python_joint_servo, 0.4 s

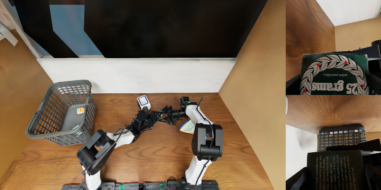R joints -6 109 82 -56 -63 98, 382 -134 184, 14 87 -47, -99 16 0, 62. L joints -41 108 56 39 12 -75, 383 -122 188, 60 -77 -22, -5 -31 95, 62. Camera -40 -1 871, 67 -2 -74, -2 -100 1
right.servo_j([-0.101, 1.902, 1.424, -0.982, -1.093, 1.704])
right.gripper.move(0.062)
left.servo_j([-0.716, 1.881, 0.981, 0.684, 0.202, -1.312])
left.gripper.move(0.062)

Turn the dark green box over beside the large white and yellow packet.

right.servo_j([-0.051, 1.911, 1.564, -1.124, -0.881, 1.772])
right.gripper.move(0.057)
left.servo_j([-0.695, 1.942, 0.929, 0.902, 0.278, -1.522])
left.gripper.move(0.057)
